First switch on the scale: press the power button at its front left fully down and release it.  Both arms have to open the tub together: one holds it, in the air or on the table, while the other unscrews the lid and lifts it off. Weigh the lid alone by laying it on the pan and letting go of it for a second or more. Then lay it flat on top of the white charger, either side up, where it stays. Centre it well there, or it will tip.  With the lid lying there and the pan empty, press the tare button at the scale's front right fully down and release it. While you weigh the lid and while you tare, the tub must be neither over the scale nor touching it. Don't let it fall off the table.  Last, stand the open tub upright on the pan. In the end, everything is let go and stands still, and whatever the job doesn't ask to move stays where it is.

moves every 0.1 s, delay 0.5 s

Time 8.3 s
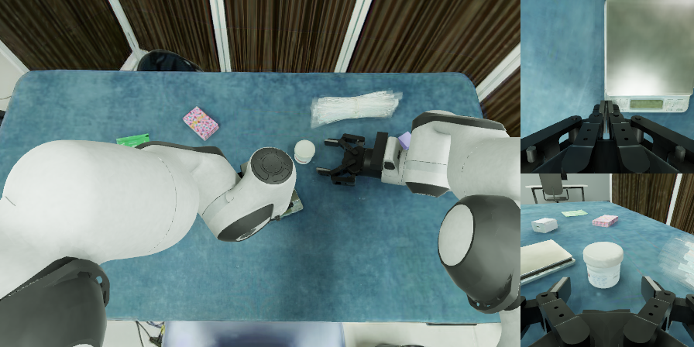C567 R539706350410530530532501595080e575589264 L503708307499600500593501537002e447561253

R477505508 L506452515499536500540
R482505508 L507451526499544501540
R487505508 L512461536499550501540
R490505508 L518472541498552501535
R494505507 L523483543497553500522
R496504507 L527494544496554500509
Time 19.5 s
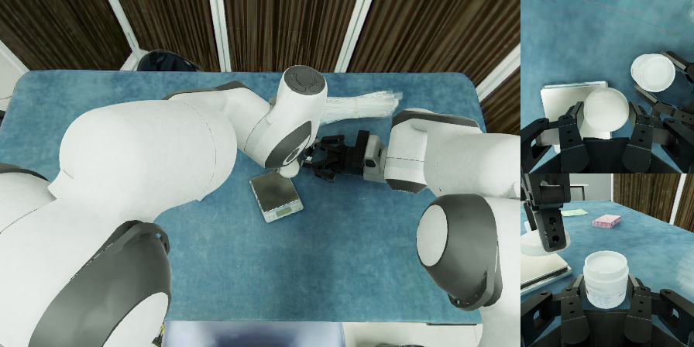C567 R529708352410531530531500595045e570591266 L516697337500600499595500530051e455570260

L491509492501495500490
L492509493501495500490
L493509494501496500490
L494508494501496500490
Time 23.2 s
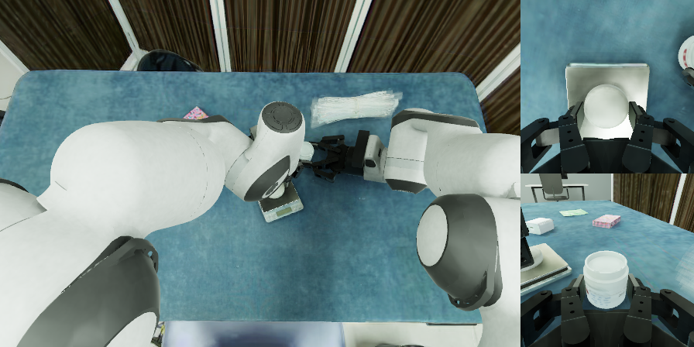C567 R529708352410531530531500595045e570591266 L508705327500600500593500537051e454566257

L449459503
L423466501
L405476497
L402488492
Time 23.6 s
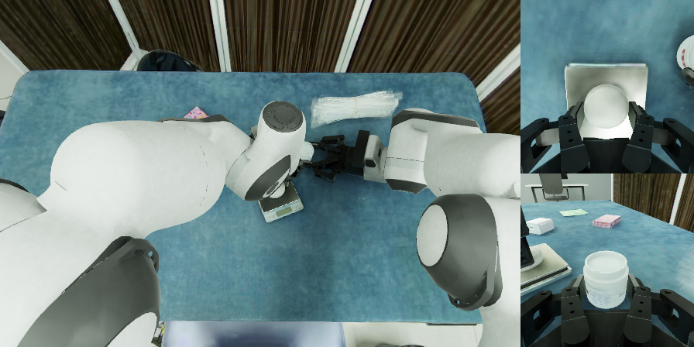C567 R529708352410531530531500595045e570591266 L508705327500600500593500537051e453566257

L407495489
L424499490
L439502491
L455505493
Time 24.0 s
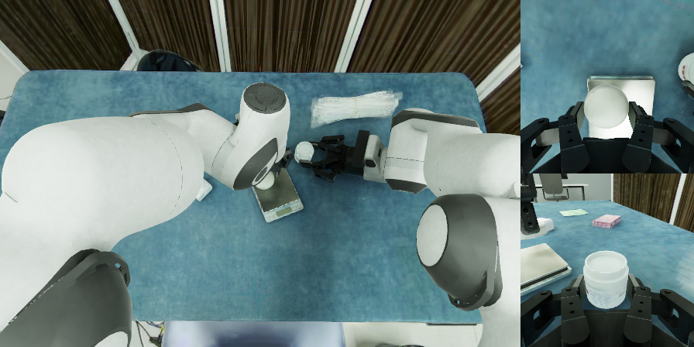C567 R529708352410531530531500595045e570591266 L498696331500600499593500537051e449562252

L465507494
L476510495
L483511496
L490512497
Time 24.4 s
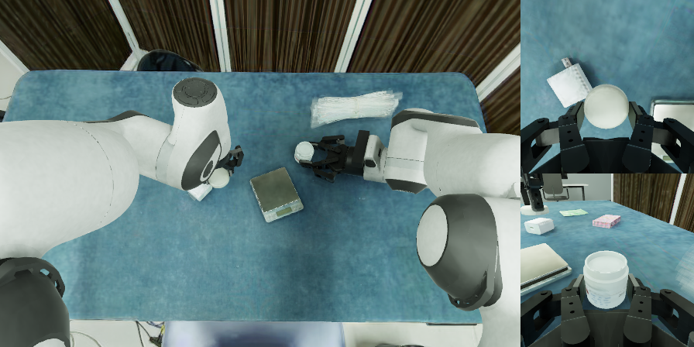C567 R529708352410531530531500595045e570591266 L470695330499600498593501538051e441557247

L494514498
L496514499
L497515500
L497512501
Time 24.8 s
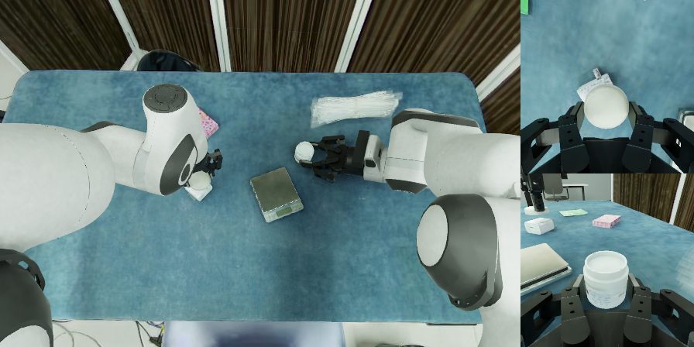C567 R529708352410531530532500595045e570591266 L460697329499600498593501538051e438556247

L496510502
L496508502
L496506502
L497506502
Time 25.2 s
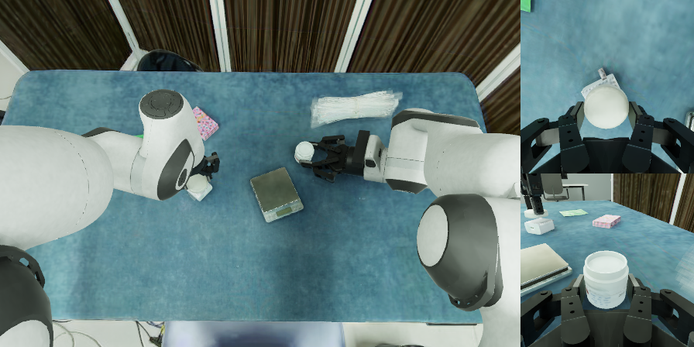C567 R529708352410531530532500595045e570591266 L459699328500600499593501538051e438557248

L497506502
L497505501
L497504500
L498502500
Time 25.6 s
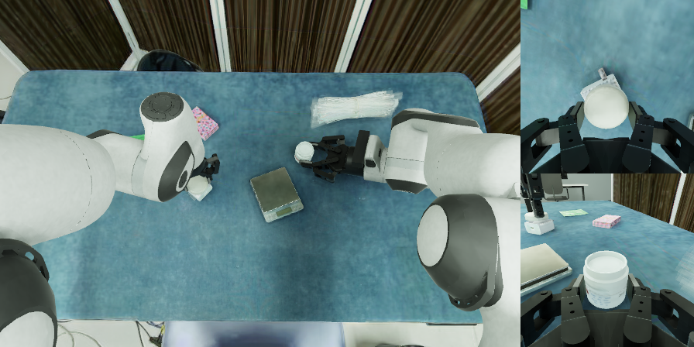C567 R529708352410531530532500595045e570591266 L459701328500600498593501538051e438557249

hold
hold
hold
L501500499
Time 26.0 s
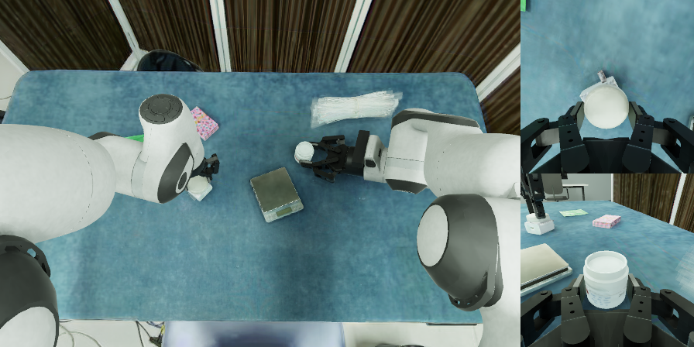C567 R529708352410531530532500595045e570591266 L459702329500600500593500538051e438558249

L502500498
L502500498
L502500498
L501500498500501500526
L501500498500500501526
L501500498500500501526
L500500499500500500521
L506486499500499500508
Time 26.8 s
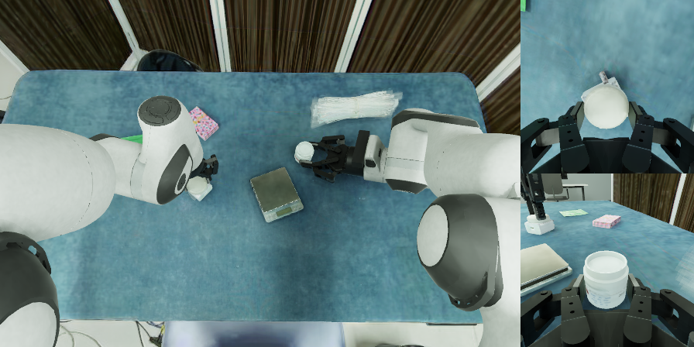C567 R529708352410531530532500595045e570591266 L458703328500600500593500537051e438558250

L511473498
L537470494500499500460
L560469489500498500460
L581476484499498501460
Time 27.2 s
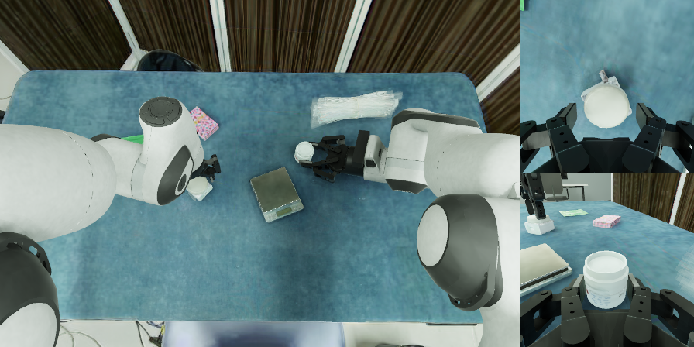C567 R529708352410531530532500595045e570591266 L458703328500600500593500536072e438558249

L592485481499498501460
L594492481498498501460
L590497484498498502464
L585502488498498502475
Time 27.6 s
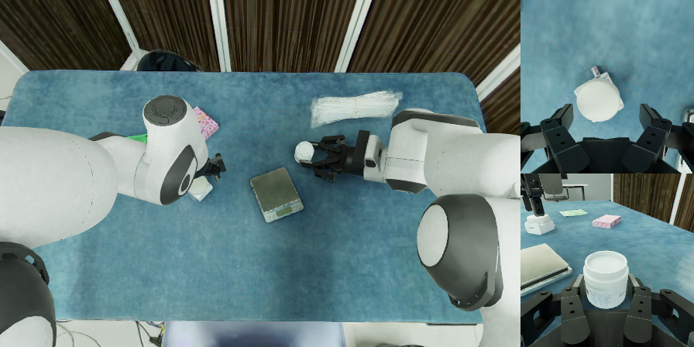C567 R529708352410531530532500595045e570591266 L461701328501600501594499535076e438557248

L581506492498498502490
L571511496498498502500
L562514498498498502500
L547517501498498502500
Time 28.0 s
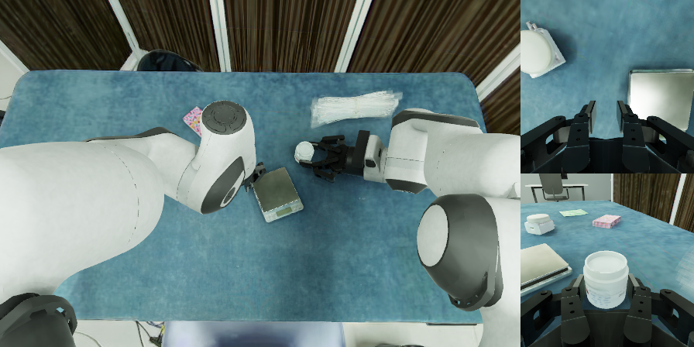C567 R529708352410531530532500595045e570591266 L490695321502600501593498535018e445556245

L537519503498498502499
L524520505499497502499
L516520506499497502499
L510518507500498502499
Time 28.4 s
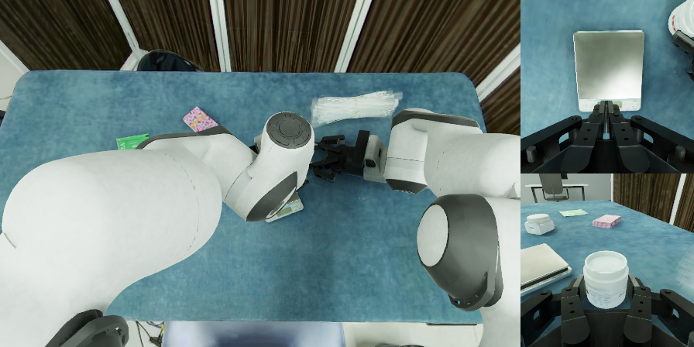C567 R529708352410531530532500595045e570591266 L511695316502600501594498535002e452558246

L507515508
L506512508
L505510508
L505506507
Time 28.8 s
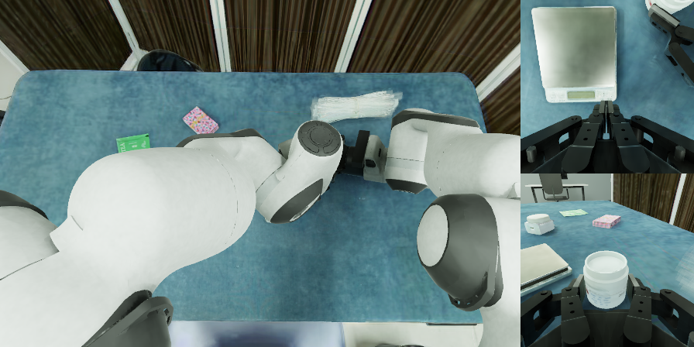C567 R529708352410531530532500595045e570591266 L524701314502600500594499535002e459564251

L505504507
L505502507
L505501507
L505501507
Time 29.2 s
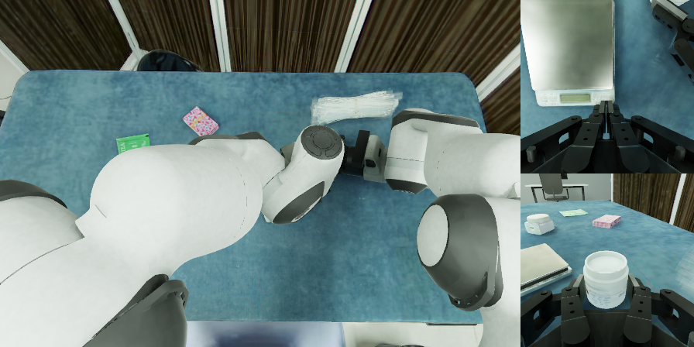C567 R529708352410531530532500595045e570591266 L525705314501600499594499535002e460566253

L505501507
L505501506
L504502503
L501502501
hold
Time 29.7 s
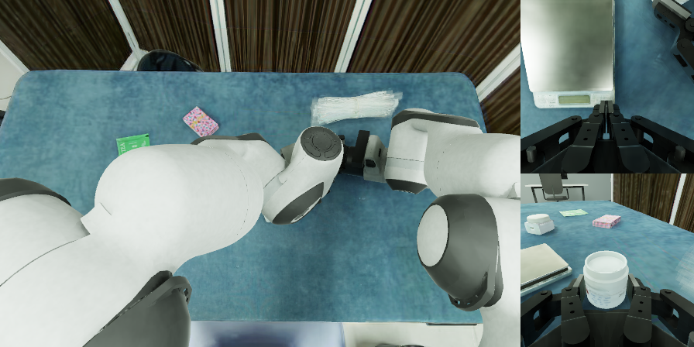C567 R529708352410531530532500595045e570591266 L525706314501600499594499535002e461567254

L498499500
L497498500
L498498499
L499498499
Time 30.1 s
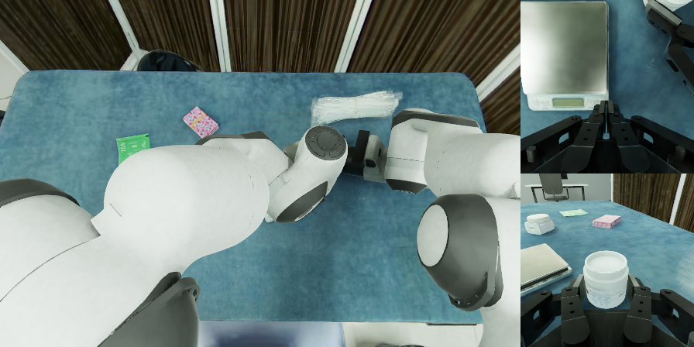C567 R529708352410531530532500595045e570591266 L526706316501600501593499536002e462568254

L499498499
L499498499
L499498499
L499498499
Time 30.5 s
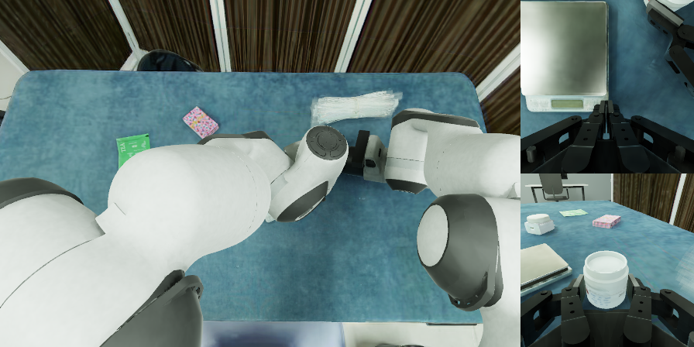C567 R529708352410531530532500595045e570591266 L526707316500600500593500537002e463568254

L499498499
L499498499
L499498499
L499498499
L499498499
L499498499
L499498499
L500501499
L501504500
L501506500
L501509500
L501512500
L501514500
L501514500
L501513500
L502512501
L502511501
L502510502
L503508502
L503507502
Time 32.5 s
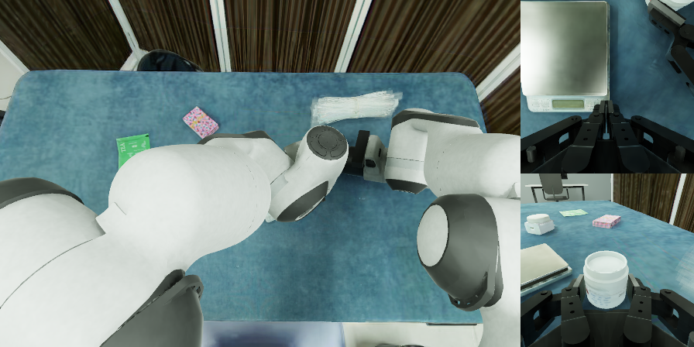C567 R529708352410531530532500595045e570591266 L526707316500600500593500537002e463568254

L503507502
L503495501
L504482499
R499487499 L501468500
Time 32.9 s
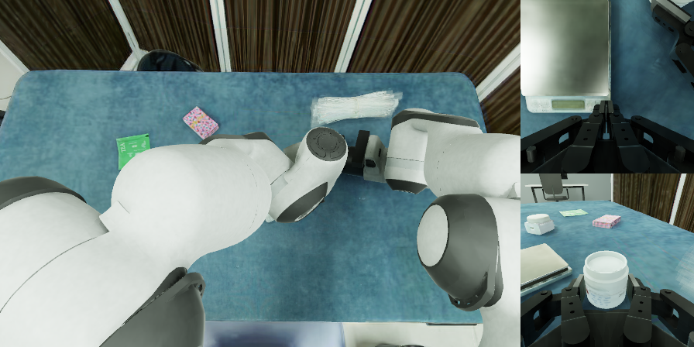C567 R529708352410531530532500595045e570591266 L526708316499600500593501536002e463568255

R498473498500499500490 L497454501
R485461482500498500490 L475442500500499500540
R472453465499496500490 L453435498499499500540
R462460450498496499490 L434439494498500499540
R458471442498495499490 L422446489497500498540
R461485445499496498490 L429459485497500498540
R466495451500497498490 L441468483498500498540
R474503461 L460477483498500498534
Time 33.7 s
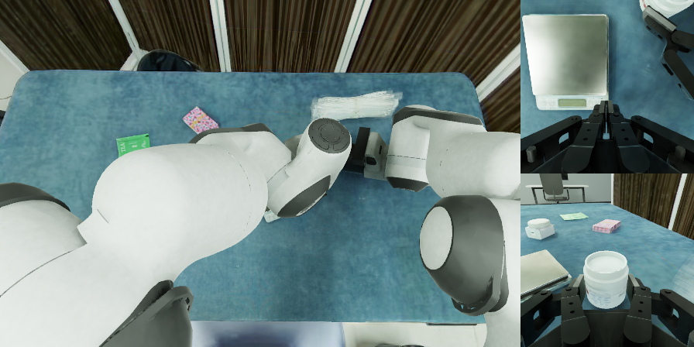C567 R529705353410530530531499595045e570589265 L525702318499600502593500537002e461566252

R479507469 L474482483498501498521
R485510478501499499490 L484486485498501497509
R489511485 L489488487498501497500
R493512492 L493490488498500497500
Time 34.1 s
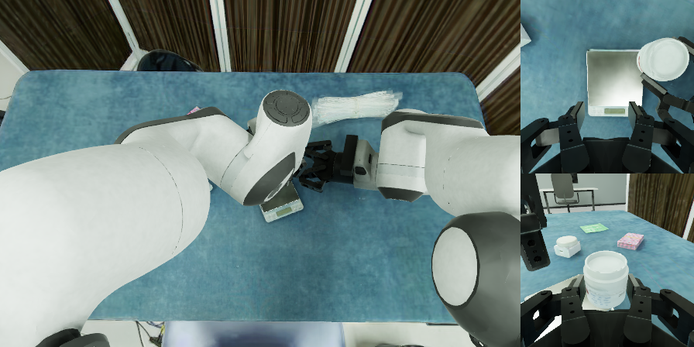C567 R516695338408530525526501597045e566577257 L504686321498600502593501537057e450556242

R495513497 L495491489498500497500
R496514499 L497491490498500497500
R496515501 L498491490498500497500
R496515501 L498491490498500497500
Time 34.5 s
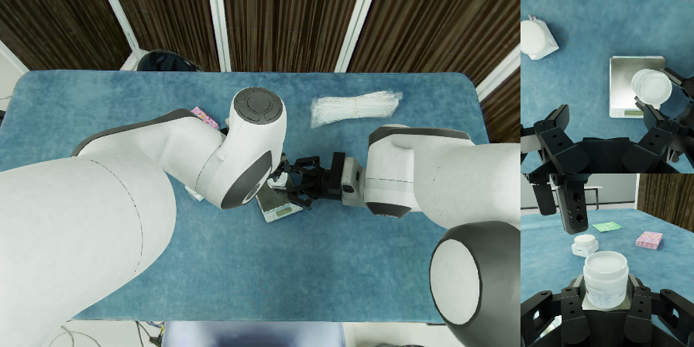C567 R510697329407530523524502597045e564574255 L496683319498600502593501537085e446553236

R496514503 L498491490498500497500
R496512504 L497492491
R496509505 L497493493
R496507506 L498496496
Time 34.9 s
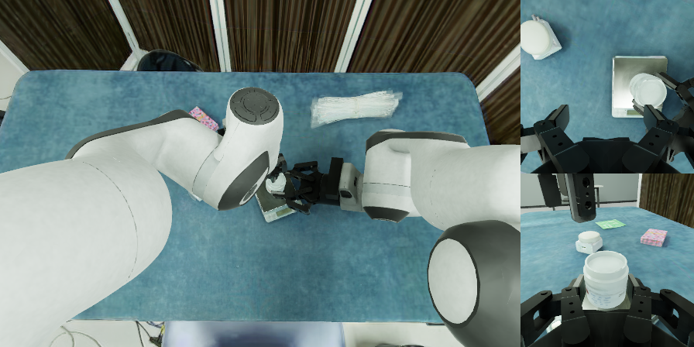C567 R509699327408531523524502597045e563575256 L495683319498600502593502537085e445552235

R496506507
R496506507
R496506507 L501503502
R497506505 L502503502
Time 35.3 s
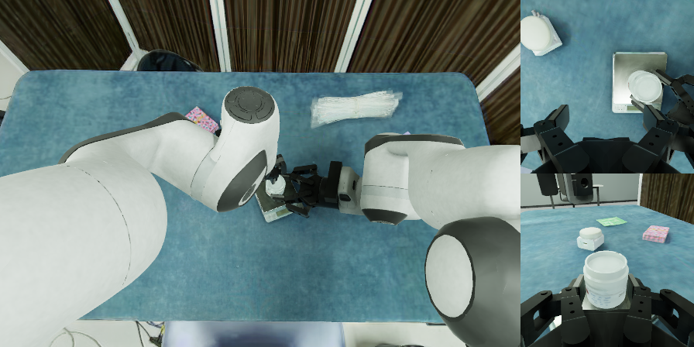C567 R509701326408531523524502597045e564576257 L495681317500600500593500537085e445552234

R498505504 L502503502
R500504502 L502503502
R502501501 L502503502
R503499500 L502503502
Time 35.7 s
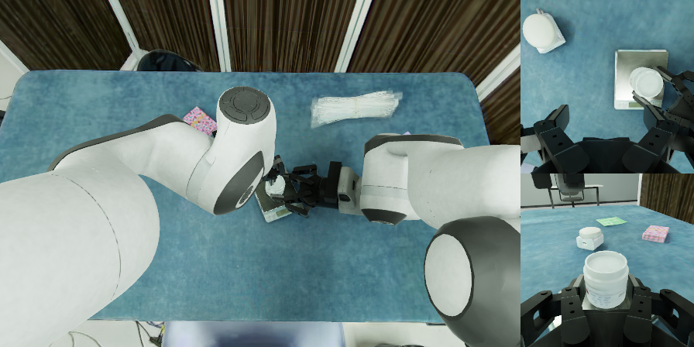C567 R509702326408531523525502597045e563576257 L494680316500600500593500537085e444551232

R502498499 L502503502
R501498499 L502503502
R501498498 L502503502
R500498498 L502502503
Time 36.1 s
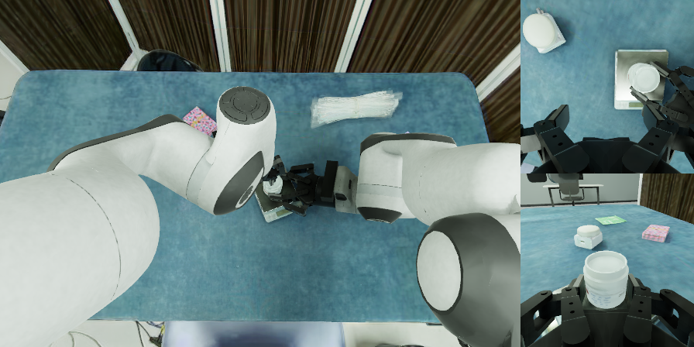C567 R507703327408531523524501597045e563578258 L494680316500600500593500537085e444551232

R500498498 L502501503
R500498498 L502500503
R500498498 L502499503
R500498498 L501499502
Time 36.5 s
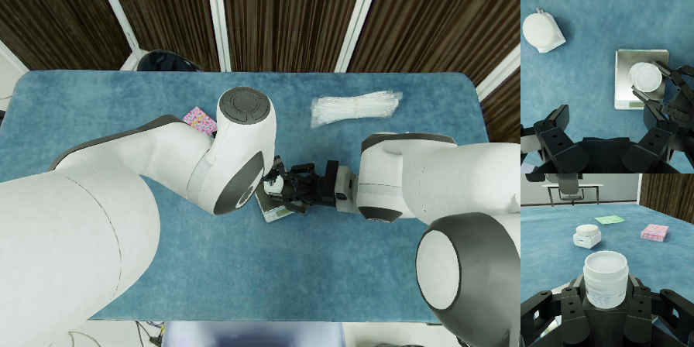C567 R508703328408531523524500597045e563578258 L494680316500600500593500537085e444551232

R500498498
R500498498
R500498498
R500498498
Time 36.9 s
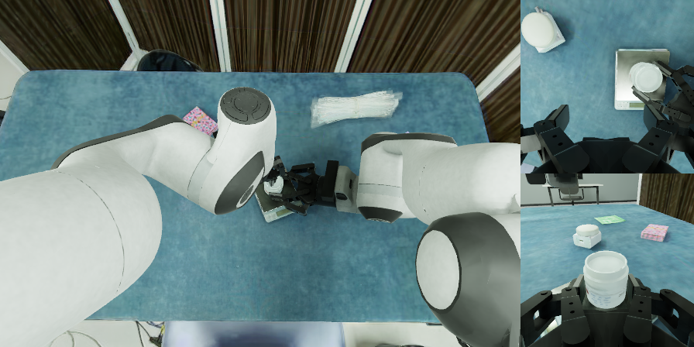C567 R508703328408531523524500597045e563578258 L494681316500600500593500537085e444551232

R500498498
R499498499
R499498499
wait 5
R500500500500500500540
R500501500500500500540
